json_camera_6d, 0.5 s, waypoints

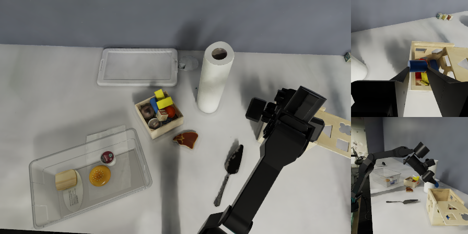R 314 -12 667, 38 -26 89, 89 36 -28, 26. Camera 779, 0 -45 -89
{"arm": {"position": [0.314, -0.012, 0.667], "rotation": [0.244, -0.898, -0.366, 0.893, 0.355, -0.277], "gripper": 0.026}}

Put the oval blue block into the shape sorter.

{"arm": {"position": [0.364, 0.015, 0.698], "rotation": [0.315, -0.881, -0.353, 0.889, 0.404, -0.215], "gripper": 0.000}}
